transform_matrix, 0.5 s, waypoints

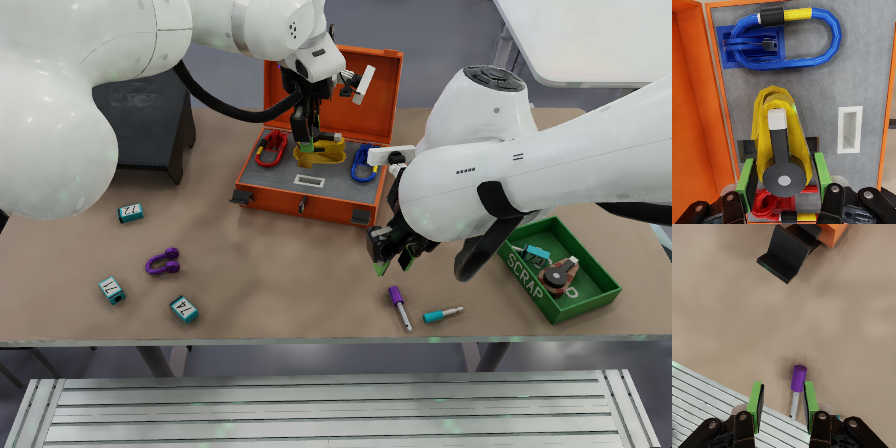R 342 -98 77, 0 23 -97, 36 -91 -21, 35. L 617 32 105, 0 -7 -100, -98 20 -2, 49. Camera -135 12 713, 66 -3 -75, -2 -100 2
right matrix: 0.935 0.356 -0.002 0.342 0.347 -0.910 0.226 -0.098 0.078 -0.212 -0.974 0.077; gripper: 0.035
left matrix: -0.197 -0.980 0.003 0.617 -0.978 0.196 -0.070 0.032 0.068 -0.017 -0.998 0.105; gripper: 0.049

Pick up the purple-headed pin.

right matrix: 0.958 0.288 0.002 0.334 0.287 -0.955 0.078 -0.103 0.024 -0.074 -0.997 0.063; gripper: 0.034
left matrix: -0.224 -0.975 0.002 0.627 -0.975 0.224 -0.005 0.034 0.004 -0.003 -1.000 0.089; gripper: 0.009
